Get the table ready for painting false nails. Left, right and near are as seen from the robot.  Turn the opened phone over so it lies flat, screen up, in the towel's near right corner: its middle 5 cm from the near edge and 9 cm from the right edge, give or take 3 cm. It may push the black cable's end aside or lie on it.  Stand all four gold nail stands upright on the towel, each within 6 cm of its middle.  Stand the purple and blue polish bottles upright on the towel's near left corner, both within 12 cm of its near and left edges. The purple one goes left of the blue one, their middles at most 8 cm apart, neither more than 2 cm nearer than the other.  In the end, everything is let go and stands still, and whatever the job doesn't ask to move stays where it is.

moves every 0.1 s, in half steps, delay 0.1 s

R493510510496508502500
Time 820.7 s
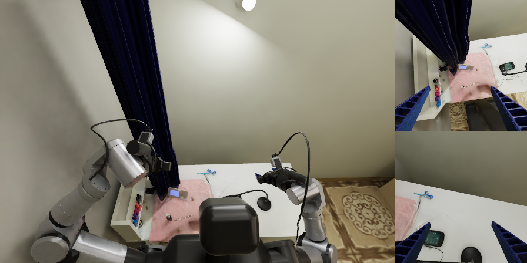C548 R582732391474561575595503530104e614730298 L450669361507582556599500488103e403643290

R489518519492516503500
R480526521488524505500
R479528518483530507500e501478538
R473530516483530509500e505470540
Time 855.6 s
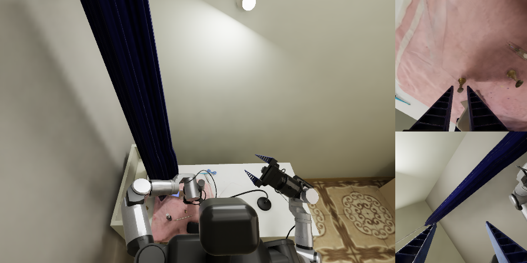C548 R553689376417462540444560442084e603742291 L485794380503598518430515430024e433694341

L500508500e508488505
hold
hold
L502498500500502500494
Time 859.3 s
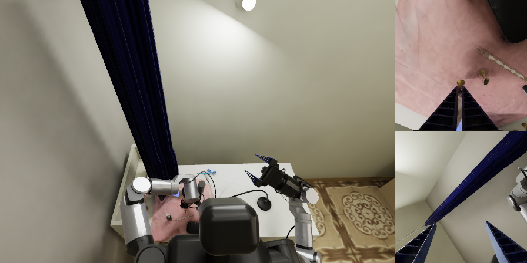C548 R553689376417462540444560442084e603742291 L479793371495599509431503428008e432691341

L500510500
L500506500
hold
L500502500500500500518
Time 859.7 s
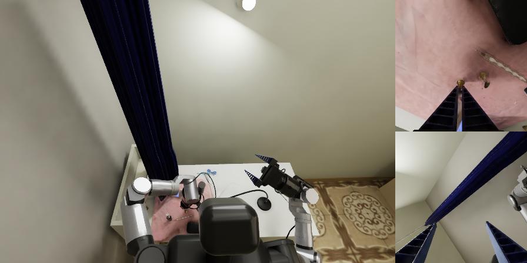C548 R553689376417462540444560442084e603742291 L479795371495599509431503428008e432692341

L500502500500500500518
L500502500500500500512
hold
hold
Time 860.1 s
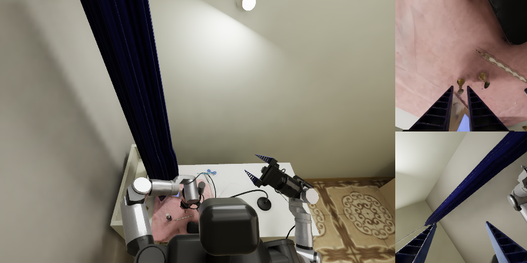C548 R553689376417462540444560442084e603742291 L479795371495599509431503428025e432692341

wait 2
L500492500
L500482498
L500474498
L502470498502498498500
L500472496504496498500
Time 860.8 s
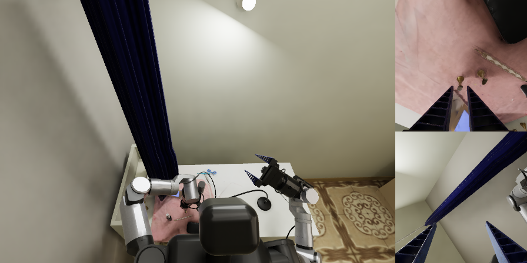C548 R553689376417462540444560442084e603742291 L479791370495599510431504427025e431690340

L498474494506496498500
L497480492508494497500
L495482490510492495500
L497486490508492495500
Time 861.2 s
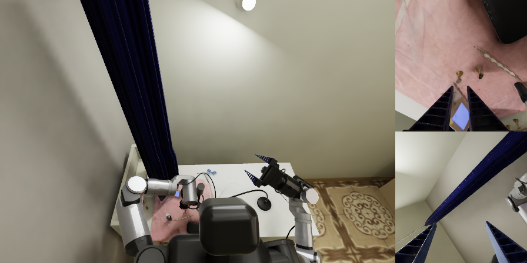C548 R553689376417462540444560442084e603742291 L479787369497599514435509424025e429687340

L497488490508494497500
L498492496
L498496496
hold
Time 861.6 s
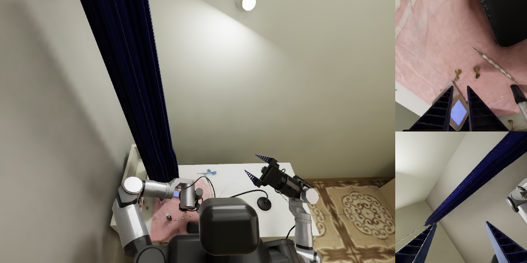C548 R553689376417462540444560442084e603742291 L478786367498598519438514423025e425686338

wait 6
L431506507497478512500e484496493
L279510503491428537500e450486474
L171500475488390555500e427478458
L289496474493430536500e452486472
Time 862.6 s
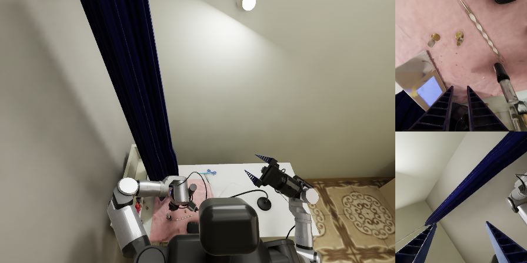C548 R553689376417462540444560442084e603742291 L440786366470595507477499403025e420684335

L378492471496460522500e471492482
L445494482497480510500e487496491
L469498492500490506500
L504502498
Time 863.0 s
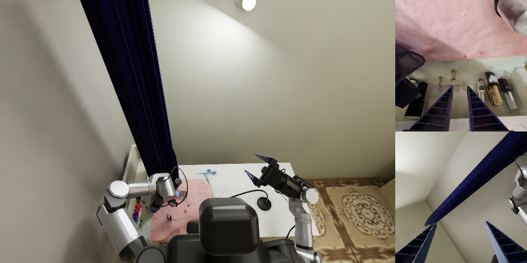C548 R553689376417462540444560442084e603742291 L424785363460592499494496400025e414682332

hold
hold
hold
L496506506
L489510513
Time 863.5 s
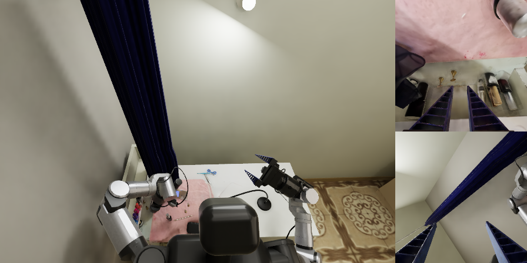C548 R553689376417462540444560442084e603742291 L424785363461592499494496400025e414683332

L485516517502498500500
L483520515
L483522509
L483522507502500500500
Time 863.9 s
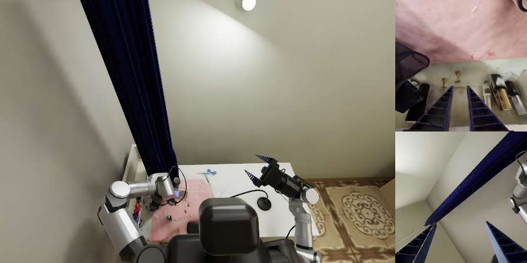C548 R553689376417462540444560442084e603742291 L421789366461592500495497400025e414685332

L484524505
L484524503
L490514501
L490512499
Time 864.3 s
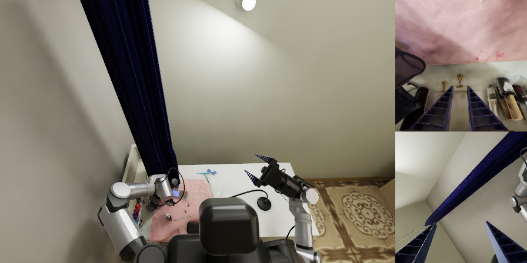C548 R553689376417462540444560442084e603742291 L419793367460592500495498400025e414687332

L488516501
L488516499
L490512501
L490512501
